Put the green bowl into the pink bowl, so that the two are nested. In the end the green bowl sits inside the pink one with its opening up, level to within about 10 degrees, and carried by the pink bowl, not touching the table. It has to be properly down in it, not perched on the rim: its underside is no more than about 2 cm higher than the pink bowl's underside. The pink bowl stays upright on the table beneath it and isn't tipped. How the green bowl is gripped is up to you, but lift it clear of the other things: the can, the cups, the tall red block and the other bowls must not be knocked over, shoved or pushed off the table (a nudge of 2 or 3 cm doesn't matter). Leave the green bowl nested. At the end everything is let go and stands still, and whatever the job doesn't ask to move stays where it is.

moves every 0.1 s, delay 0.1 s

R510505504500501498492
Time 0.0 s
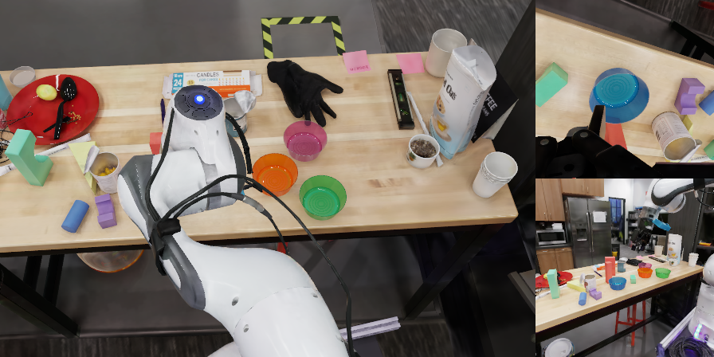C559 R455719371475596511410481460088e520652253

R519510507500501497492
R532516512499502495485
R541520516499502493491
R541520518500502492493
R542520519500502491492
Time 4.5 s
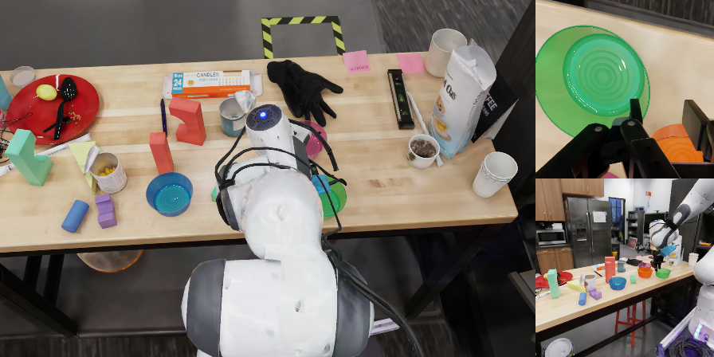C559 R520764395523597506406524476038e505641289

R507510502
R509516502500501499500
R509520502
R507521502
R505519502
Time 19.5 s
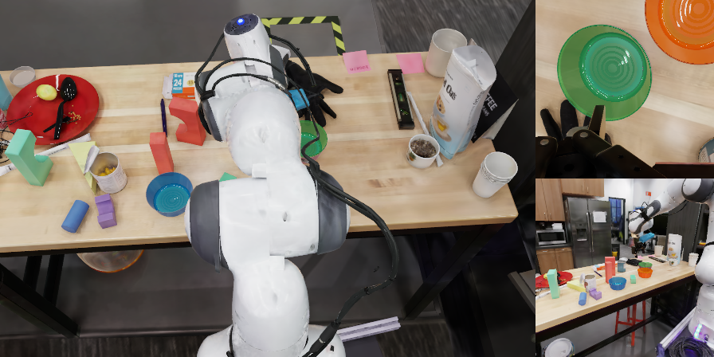C559 R510749437524597503406524474088e503647321

hold
hold
hold
hold
hold
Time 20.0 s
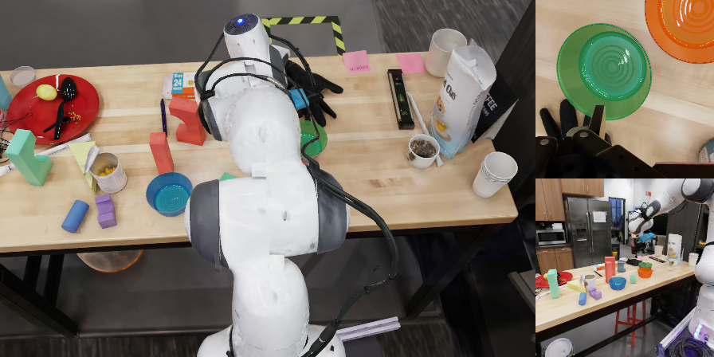C559 R510749437524597503406524474088e502647321

hold
hold
hold
hold
hold
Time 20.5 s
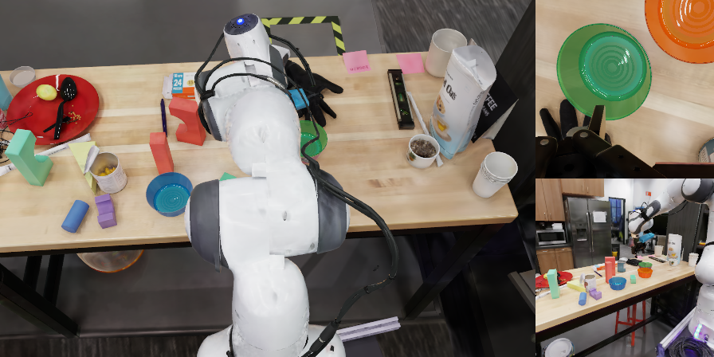C559 R510749437524597503406524474088e502647321

hold
hold
hold
hold
hold
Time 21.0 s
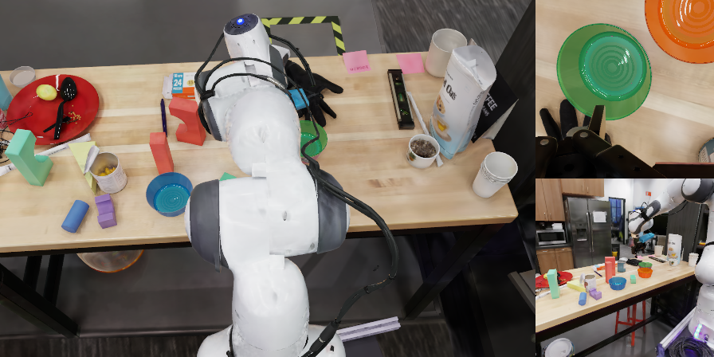C559 R510749437524597503406524474088e502647321

done
